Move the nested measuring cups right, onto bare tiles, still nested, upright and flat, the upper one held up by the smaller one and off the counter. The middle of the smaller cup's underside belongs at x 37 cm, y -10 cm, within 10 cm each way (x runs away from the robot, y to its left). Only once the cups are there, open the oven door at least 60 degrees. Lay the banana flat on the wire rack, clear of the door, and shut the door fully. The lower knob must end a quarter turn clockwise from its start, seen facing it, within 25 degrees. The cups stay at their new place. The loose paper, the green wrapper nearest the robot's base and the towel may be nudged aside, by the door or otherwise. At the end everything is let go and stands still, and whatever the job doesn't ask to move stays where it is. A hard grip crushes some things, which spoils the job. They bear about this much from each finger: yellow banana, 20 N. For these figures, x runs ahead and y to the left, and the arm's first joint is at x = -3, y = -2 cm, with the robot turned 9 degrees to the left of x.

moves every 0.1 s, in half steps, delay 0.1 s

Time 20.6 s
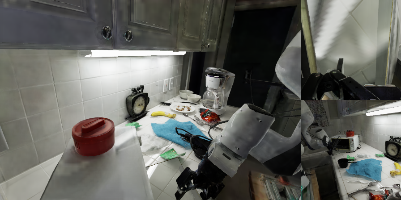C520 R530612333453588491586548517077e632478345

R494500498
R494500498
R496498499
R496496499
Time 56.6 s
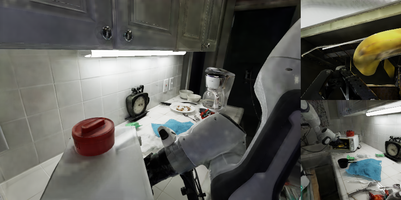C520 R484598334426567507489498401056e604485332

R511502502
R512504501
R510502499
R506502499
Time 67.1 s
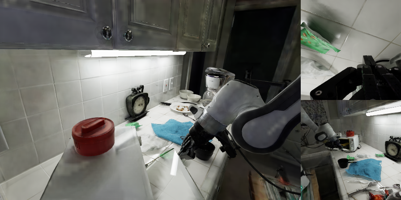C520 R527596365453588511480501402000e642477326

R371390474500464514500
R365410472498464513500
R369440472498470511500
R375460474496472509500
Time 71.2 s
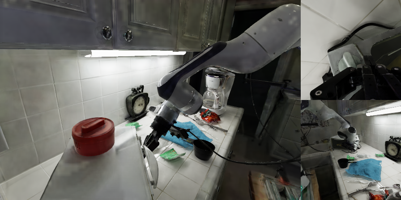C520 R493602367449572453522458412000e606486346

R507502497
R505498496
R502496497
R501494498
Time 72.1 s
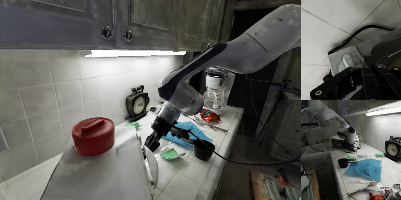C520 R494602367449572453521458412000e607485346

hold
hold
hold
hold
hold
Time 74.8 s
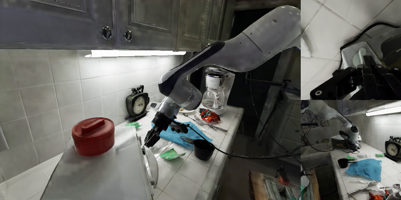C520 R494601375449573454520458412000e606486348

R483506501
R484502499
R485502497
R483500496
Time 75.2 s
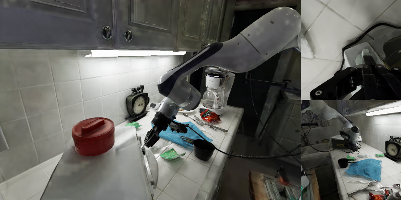C520 R494602376450573453520457412000e606487348

R483500496
R483500496
R483500496
R483500496
R483500496
R483500496
R499496497
R516492498
R522492486
R526492472
R527494460
R525494449
R511492455
R499492466
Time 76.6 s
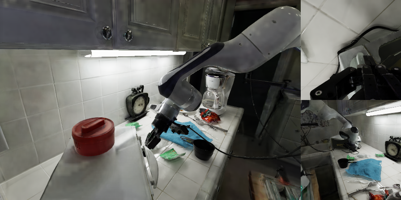C520 R495602372451573452522456413000e606486348

R494492477502504504500
R494492484502504504500
R497494491502504504500
R499494494502504504500
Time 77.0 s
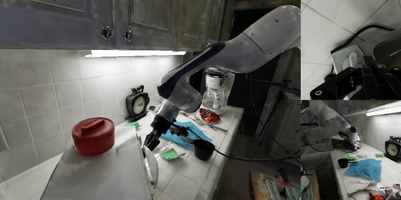C520 R494602369451573452522457413000e606486347

R501494496502506504500
R501494496502506504500
R501494496
R503494495
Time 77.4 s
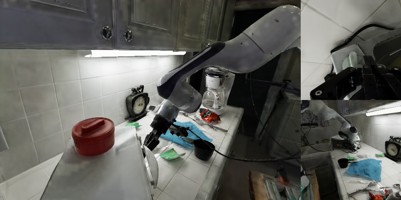C520 R493602369450572452522457412000e606486347

R504496493
R509496494
R511496495
R508496498
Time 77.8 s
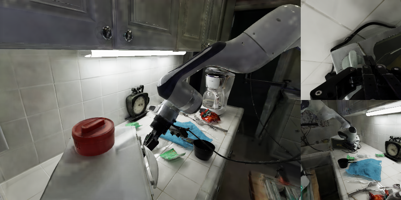C520 R493602369449572453520458412000e607486346

R506498499
hold
hold
hold
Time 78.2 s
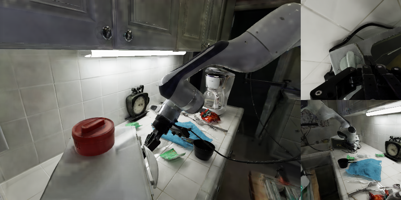C520 R494601368449572454521458412000e608485346

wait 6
R493500510
R491500518
R489498524
R488496528
R489498531
R490502532
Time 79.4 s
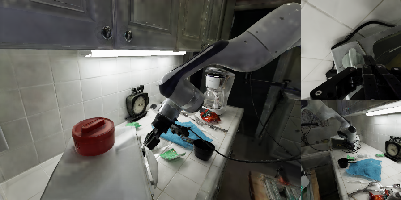C520 R493600370447572454520459411000e608485346

R490506529
R492508526498496496500
R493508524498494496500
R493510524498494496500
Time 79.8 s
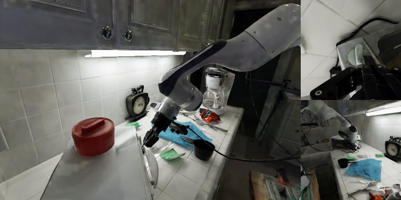C520 R492599373447572455520459411000e607486347

R494510523498496496500
R495512521498496496500
R496512517501496496500
R498510513501496496500
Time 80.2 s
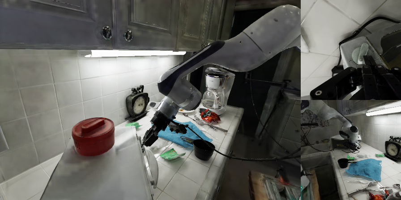C520 R492600375447571455520458411000e606486348

R498510511499496497500
R498510511499496497500
R498508511499496497500
R499508509
R499508509
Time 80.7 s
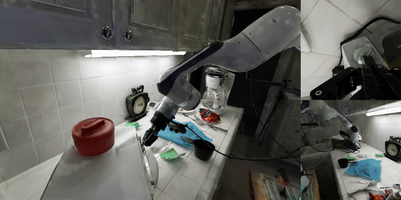C520 R492600375448572454521459411000e606486348

R499506504
hold
hold
R501496496
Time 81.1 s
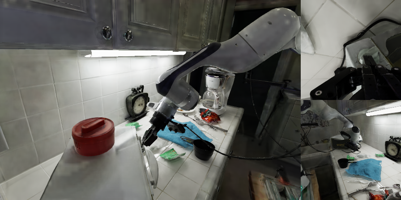C520 R491601377449572454521458412000e604487349

R501496496
R501496496
R501496496
R501496496
R501496496
R501496496
R506486502
R512474508
R525456519
R539438531
R553424543498502499540
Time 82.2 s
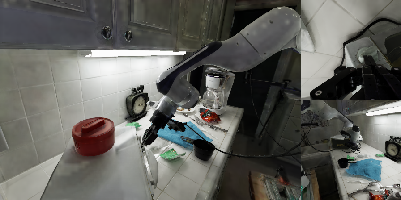C520 R492599378449573454522459412000e606487349

R561418546498502499540
R563422542497502501540
R560428536497502501539
R547454520497502501529
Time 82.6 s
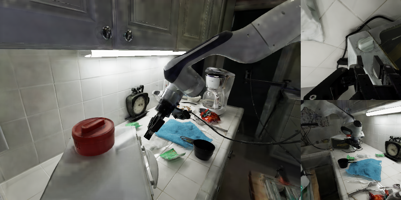C520 R499588386449573454522459412025e612484349

R533474505498502499520
R522492493498502499511
R517500490
R514500490
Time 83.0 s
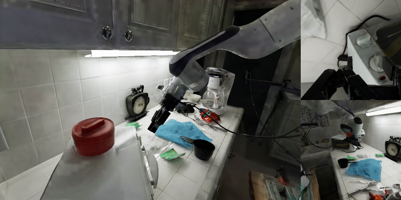C520 R502584388449572453522459412050e616482349

R513498492
R509496494
R508494496
R504496498
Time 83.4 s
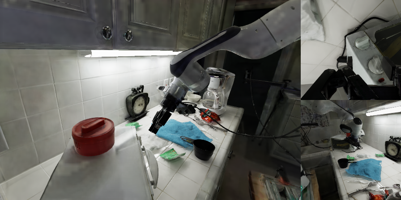C520 R503584388449572453522458412050e617482348

hold
hold
R498502503
R498502503
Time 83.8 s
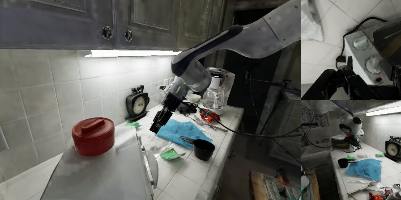C520 R504583387449572453521458412050e618481348

R498502503
R496502502
R496502502
R496502502
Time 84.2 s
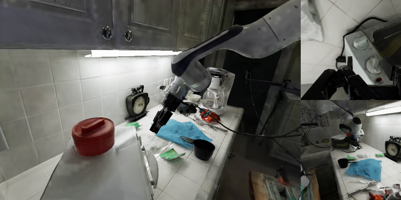C520 R504583387449572453521458412050e618481348

R496502502
hold
hold
hold
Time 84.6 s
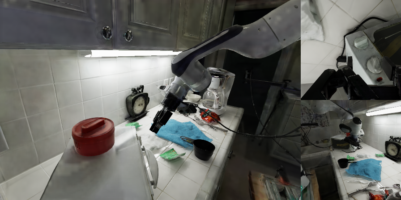C520 R504583387449572453521458412050e618481348

hold
hold
hold
hold
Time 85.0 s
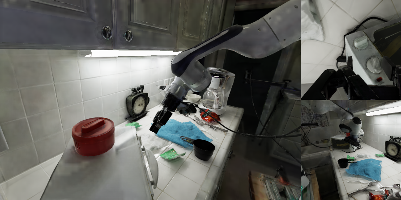C520 R504583387449572453521458412050e618481348

done
